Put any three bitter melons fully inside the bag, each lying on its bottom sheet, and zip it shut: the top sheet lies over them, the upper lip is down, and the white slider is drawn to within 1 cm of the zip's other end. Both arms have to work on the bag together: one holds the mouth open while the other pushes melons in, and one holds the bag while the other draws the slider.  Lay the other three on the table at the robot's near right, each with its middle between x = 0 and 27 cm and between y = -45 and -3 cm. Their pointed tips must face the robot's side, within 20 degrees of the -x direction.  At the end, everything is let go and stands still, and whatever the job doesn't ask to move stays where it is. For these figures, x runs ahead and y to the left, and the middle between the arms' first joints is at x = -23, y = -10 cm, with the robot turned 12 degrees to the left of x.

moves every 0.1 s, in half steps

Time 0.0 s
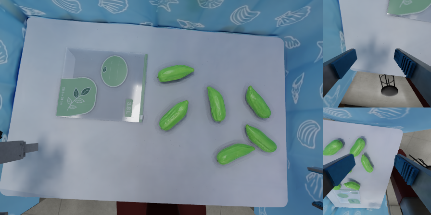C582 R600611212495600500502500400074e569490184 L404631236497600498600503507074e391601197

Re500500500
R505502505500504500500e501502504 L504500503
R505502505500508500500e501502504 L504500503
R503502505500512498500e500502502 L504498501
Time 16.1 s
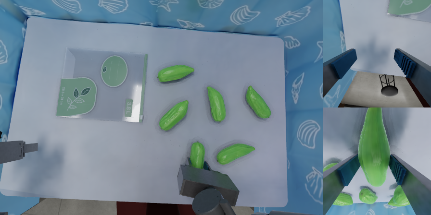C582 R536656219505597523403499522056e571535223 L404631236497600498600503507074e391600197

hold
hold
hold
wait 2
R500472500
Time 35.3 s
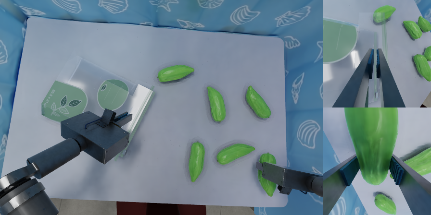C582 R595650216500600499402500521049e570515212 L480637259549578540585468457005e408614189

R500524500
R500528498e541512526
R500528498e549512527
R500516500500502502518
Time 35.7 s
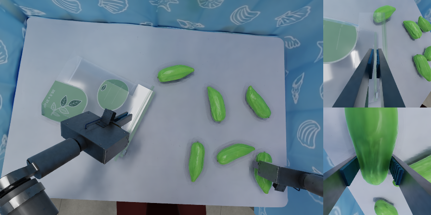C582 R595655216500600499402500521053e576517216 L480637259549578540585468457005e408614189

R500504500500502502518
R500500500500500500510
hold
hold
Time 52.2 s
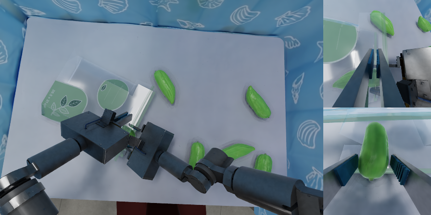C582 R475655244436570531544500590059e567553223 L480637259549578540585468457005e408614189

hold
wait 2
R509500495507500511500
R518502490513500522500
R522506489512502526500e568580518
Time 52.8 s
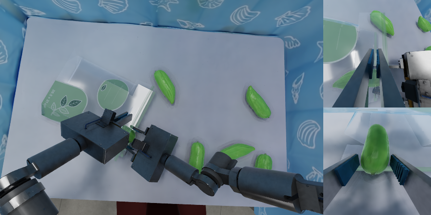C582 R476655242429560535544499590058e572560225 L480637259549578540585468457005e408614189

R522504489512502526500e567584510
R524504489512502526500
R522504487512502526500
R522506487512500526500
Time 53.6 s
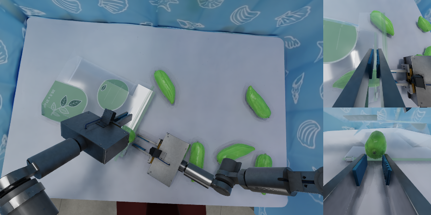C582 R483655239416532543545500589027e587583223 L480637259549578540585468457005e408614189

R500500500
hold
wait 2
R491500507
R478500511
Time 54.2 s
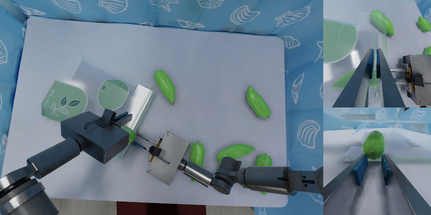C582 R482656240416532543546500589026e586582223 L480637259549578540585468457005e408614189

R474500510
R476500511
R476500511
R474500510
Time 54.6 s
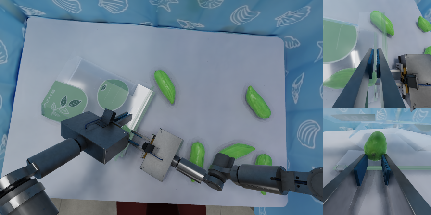C582 R477656243416532543546500589026e582582222 L480637259549578540585468457005e408614189

R479498509
R480500509
R476500511
R474500510
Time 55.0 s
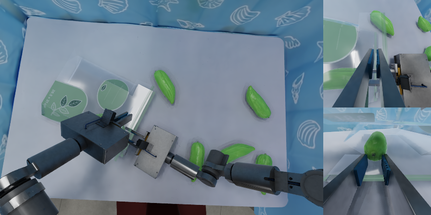C582 R472655246416532543546500589026e579583221 L480637259549578540585468457005e408614189

R474500510
R476500511
R476500511e491512491
R479500509e495514491
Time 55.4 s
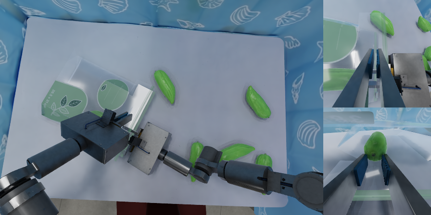C582 R467655248416532543546500589026e576584220 L480637259549578540585468457005e408614189

R500496500500500500540
R518488490500500500540
R522488489500500500524
R521488491500502500508
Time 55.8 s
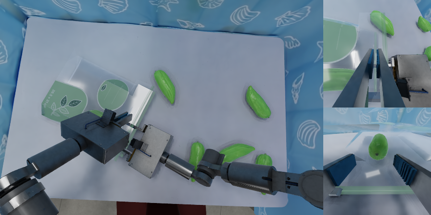C582 R469653245415532543545500589072e579583221 L480637259549578540585468457005e408614189

R521488491
R521490491
R517490492
R508496497
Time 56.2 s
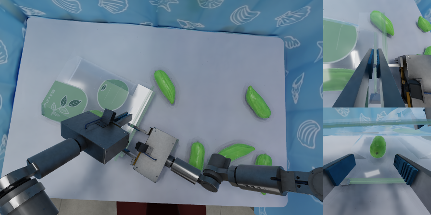C582 R473651244416532543546500589073e583581223 L480637259549578540585468457005e408614189

R528472488
R550444475
R532464488
R508494501
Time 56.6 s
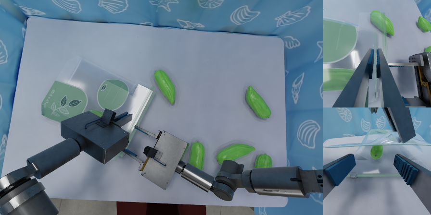C582 R480644241416532544546500589073e588575226 L480637259549578540585468457005e408614189

hold
hold
R500500498500496498500e500492502
R499502496504492488500e495474507
R499504492507486477500e488450512
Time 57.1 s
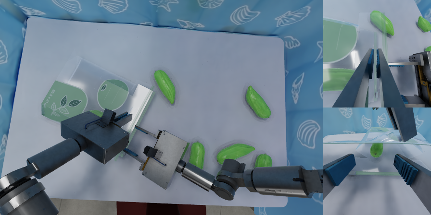C582 R480645241416537541542495590073e587571226 L480637259549578540585468457005e408614189

R506506485507478467500e484424514
R520508485510472459500e480404511
R541512482511470451500e477390505
R563512481510468445500e474380496
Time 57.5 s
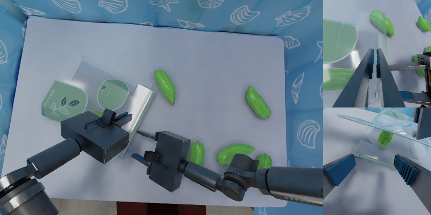C582 R487647236426561527517478596073e583551228 L480637259549578540585468457005e408614189

R585508484508468443500e474372484
R607500487508472441500e474374470
R623492487506476440500e475378460
R629482488502480444500e477388450
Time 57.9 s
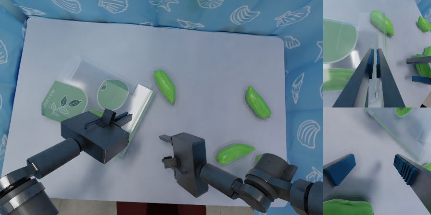C582 R510648232455588518485473595073e577525221 L480637259549578540585468457005e408614189

R627472490501486452500e480400445
R617468490500490460500e483418447
R598468492499492465500e487436452
R570472492497498475500e488452460
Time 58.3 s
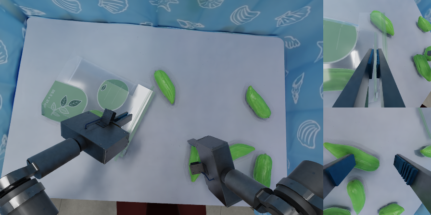C582 R533642229481597514471481594073e574509211 L480637259549578540585468457005e408614189

R541482494498500486500e493474475
R516492498e499490490
R504498501
hold
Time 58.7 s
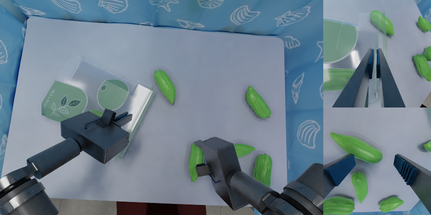C582 R536640228485598514470483594073e573506208 L480637259549578540585468457005e408614189

hold
R504498501
R504498503
hold
hold
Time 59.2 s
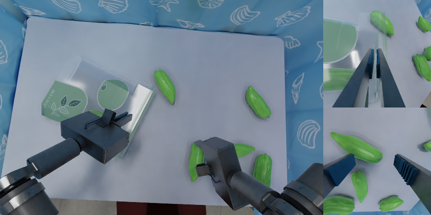C582 R537640228486598514470483594073e572506208 L480637259549578540585468457005e408614189

R523510497499500494500e494502499
R581530495495500475500e473508492
R636538497492500458500e450516483
R651526501492502454500e441518477
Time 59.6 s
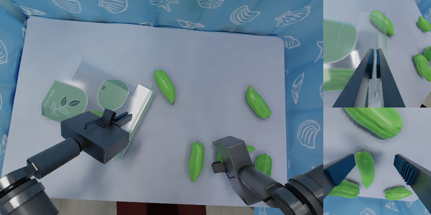C582 R554646228503599510467492594073e567508207 L480637259549578540585468457005e408614189

R630510508495504461500e445518476
R581500510499504476500e464514483
R530498504499502492500e487504494
R504498501
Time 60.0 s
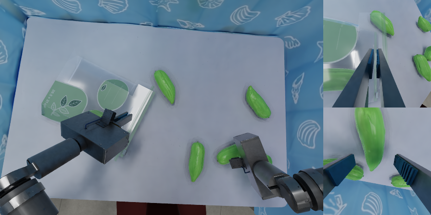C582 R572647229522597507468500595073e559511203 L480637259549578540585468457005e408614189

hold
hold
hold
R498512500
R496524497
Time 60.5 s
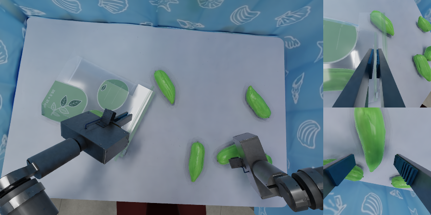C582 R572648229522597507468500595073e559512204 L480637259549578540585468457005e408614189

R496528497500498500500
R496528497
R496526497
R496526497500498500500
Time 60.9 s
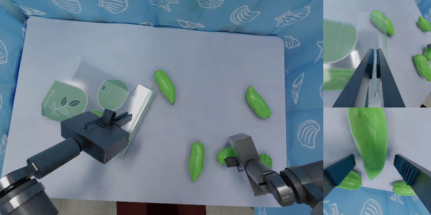C582 R571654229522597508467500594073e557517206 L480637259549578540585468457005e408614189

R496528497
R496522497
R498508498500498500460
R500502500500498500460
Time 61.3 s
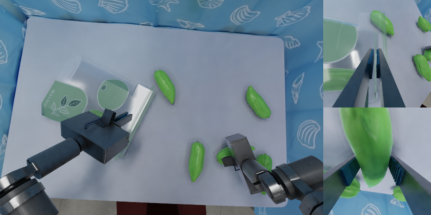C582 R571657228522597508466500594048e557520208 L480637259549578540585468457005e408614189

R500500500500500500460
R500500500500500500460
R500500500500500500460
R500500500500500500460
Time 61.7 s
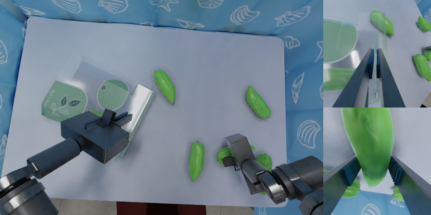C582 R571657228522597508466500594046e557519207 L480637259549578540585468457005e408614189

R500466500
R500432500
R499422504
R499422504
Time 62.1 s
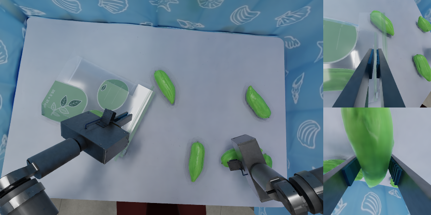C582 R571644228522597508466500594046e559510202 L480637259549578540585468457005e408614189

R500456502e522464485
R500490502e516490504
hold
hold
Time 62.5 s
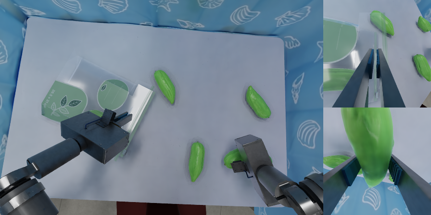C582 R571641228522597509466500594046e562506201 L480637259549578540585468457005e408614189

hold
R502500498500506500490e500500500
R507504493500524502490e501504504
R516510484500546502490e505508511
R521514477500566502490e508512515
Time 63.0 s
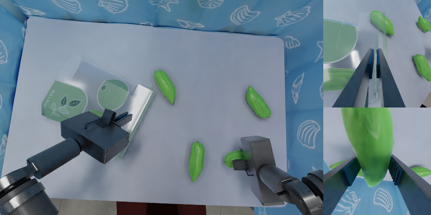C582 R573642226523597503491499600046e563507202 L480637259549578540585468457005e408614189

R522516475497580504490e509516520
R520518473498592502490e511518522
R516520474498602500490e513522524
R509520477498604500490e515522524
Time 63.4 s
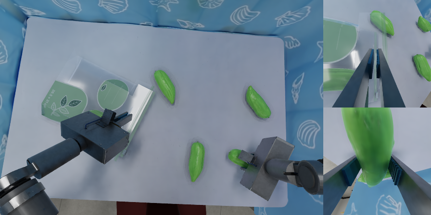C582 R577646220517598486561501579046e565511207 L480637259549578540585468457005e408614189

R504518484498604500490e515522522
R501518492498600500490e513522522
R500516498498594498490e513522520
R497514504498582498490e512520518
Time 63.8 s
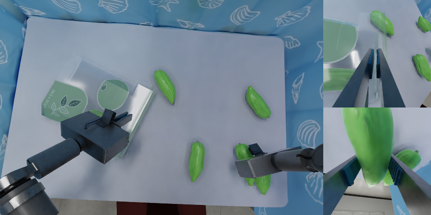C582 R577650219503597477599500515046e568515212 L480637259549578540585468457005e408614189

R497512508498568500490e510516514
R499508508498550500490e507512511
R499506506500528500490e503508505
R500502502500510500490e502502502
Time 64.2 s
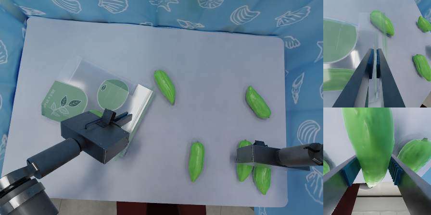C582 R577651220496597477599500483046e569518214 L480637259549578540585468457005e408614189

hold
hold
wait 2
R500512500
R500524500
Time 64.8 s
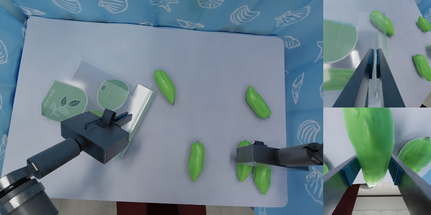C582 R577653220496597476599500483046e570519215 L480637259549578540585468457005e408614189

R500528500
R500528500e525516520
R500516500500500500516e524506514
R500504500500498500516
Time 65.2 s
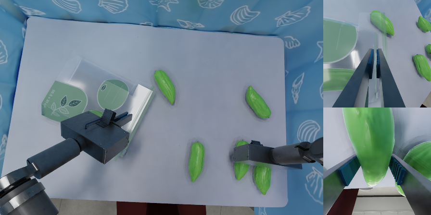C582 R577657220496597476598500483058e573522218 L480637259549578540585468457005e408614189

R500500500500500500509
hold
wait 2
R500472500
R500444500
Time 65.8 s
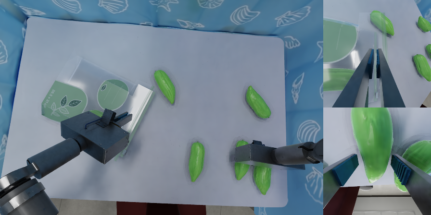C582 R577653220495597476598500483062e573519216 L480637259549578540585468457005e408614189

R500436502
R500436502
R500464500e514468484
R502492502e518488499
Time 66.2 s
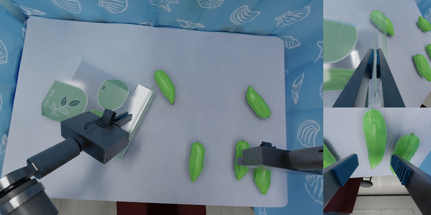C582 R577643220496597476599500483062e573511211 L480637259549578540585468457005e408614189

R502498502
R500500500
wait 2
R499500504502498498500e498498498
R500504516508492497500e498498498
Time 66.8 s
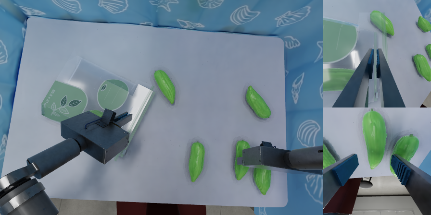C582 R577643221497597478599500484062e573511211 L480637259549578540585468457005e408614189

R497510534515486496500e498498498
R493512551521480495500e498498498
R484510568529476494500e496496497
R472504583535474495500e497494495
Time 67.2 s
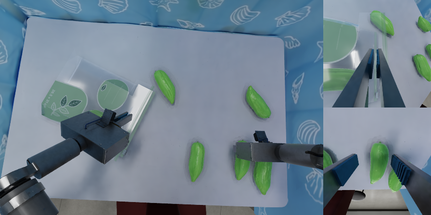C582 R575645232502600493600498497062e573510211 L480637259549578540585468457005e408614189

R458494593539470495500e497494495
R443484601543470498500e497494495
R429472601544470502500e497494495
R422460596542472504500e497494495
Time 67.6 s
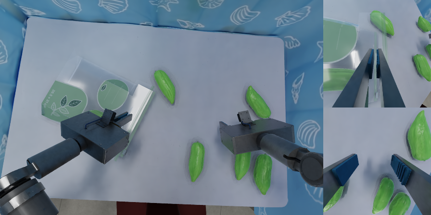C582 R561641256500596530598493521062e572509210 L480637259549578540585468457005e408614189

R417454587540476506500e499496496
R419450575537480509500e500496498
R429450559531484508500e500496498
R444460540523486505500e498498498
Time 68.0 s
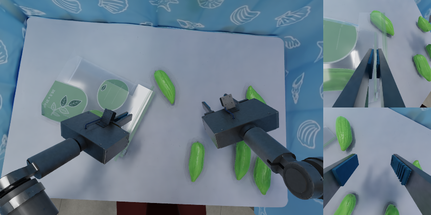C582 R545630271489584552594491533062e572508209 L480637259549578540585468457005e408614189

R469476522513494506500e498498500
R489492507e500500500
hold
hold
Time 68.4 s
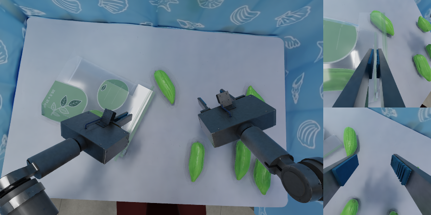C582 R542628273487582556594492535062e572508209 L480637259549578540585468457005e408614189

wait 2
R495502505502500500500e496506501
R482512516508498501500e494522513
R464526527513494506500e494542527
R451536535517492510500e495562538
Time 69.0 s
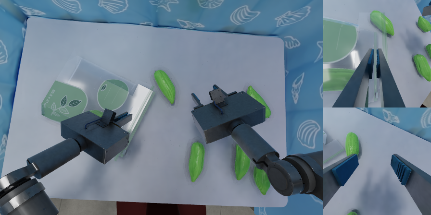C582 R536631278482577562593492536062e571514213 L480637259549578540585468457005e408614189

R438542536521490511500e496576542
R433544531522492513500e494590542
R434542523524494516500e495594536
R437536515524494518500e496596528
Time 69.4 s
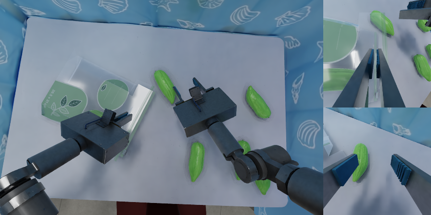C582 R522639285471562573591495541062e570533221 L480637259549578540585468457005e408614189

R445530506522496517500e495590520
R458524498518500517500e496578512
R471518494512500512500e497560506
R484512496507500507500e500534502
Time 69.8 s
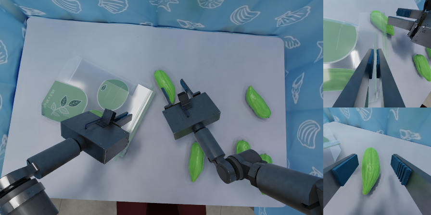C582 R514644285464549580591499541062e569548223 L480637259549578540585468457005e408614189

R494504499e500512500
hold
hold
hold
hold
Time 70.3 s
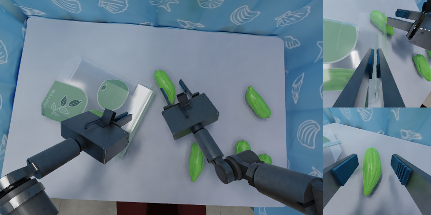C582 R514644285464548580591500541062e569550224 L480637259549578540585468457005e408614189

R496512497500498500512
R493522495500496500512
R491526495
R493526495500498500500e521536509
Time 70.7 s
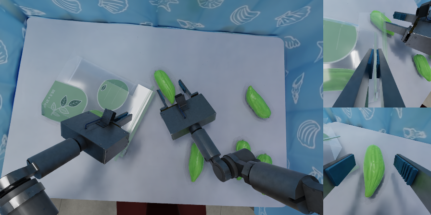C582 R511648284462548579590500543073e569554224 L480637259549578540585468457005e408614189

R497528495e527540510
R502528500
R500528500
R500528498
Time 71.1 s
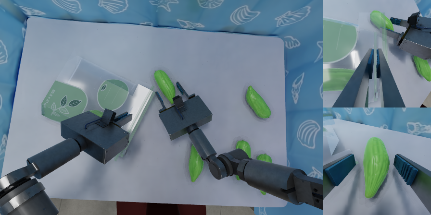C582 R511654284462547579590500543073e572561224 L480637259549578540585468457005e408614189

R500518498e518526503
R500506498498500500460e518514505
R504502501498500500460
R502502502500500500460
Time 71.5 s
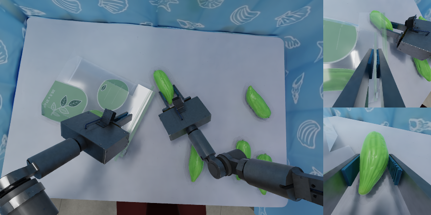C582 R511655284461548579590500544046e573563225 L480637259549578540585468457005e408614189

R500502500500500500460
R500500500500500500460
R500500500500500500460
R500466500
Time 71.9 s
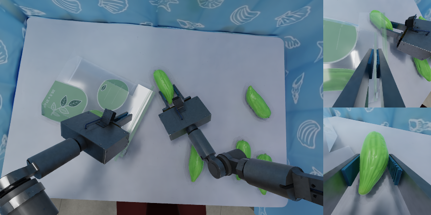C582 R511654283461548578590500544046e574562225 L480637259549578540585468457005e408614189

R500432500
R499418504
R500422502
R499454504e518470505
